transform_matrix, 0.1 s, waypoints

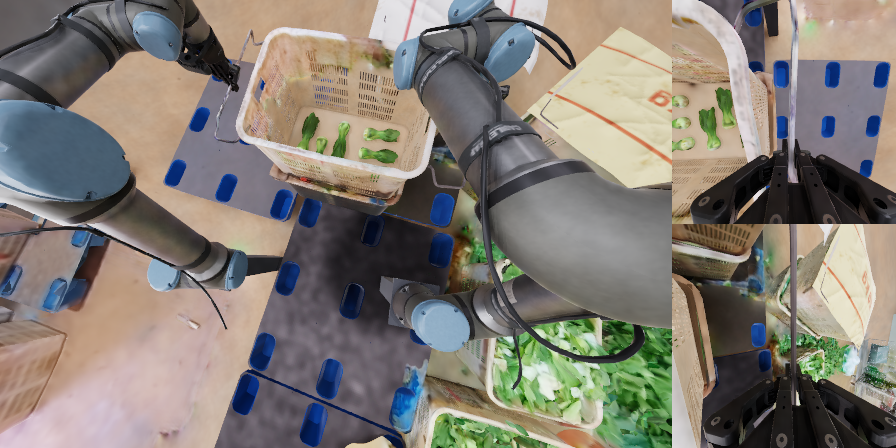R 617 -468 723, -7 -58 -81, -10 -80 59, 9. L 658 371 716, 1 4 -100, 13 99 4, 10. Camera 130 -143 1295, 15 11 -98, 17 -98 -8
right matrix: 0.992 -0.103 -0.073 0.617 -0.127 -0.801 -0.585 -0.468 0.002 0.589 -0.808 0.723; gripper: 0.009
left matrix: -0.992 0.126 0.009 0.658 0.126 0.991 0.041 0.371 -0.003 0.042 -0.999 0.716; gripper: 0.010

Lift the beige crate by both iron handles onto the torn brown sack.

right matrix: 0.992 -0.105 -0.073 0.616 -0.128 -0.802 -0.583 -0.468 0.003 0.588 -0.809 0.717; gripper: 0.000
left matrix: -0.992 0.129 0.003 0.659 0.129 0.991 0.040 0.370 0.002 0.040 -0.999 0.708; gripper: 0.000
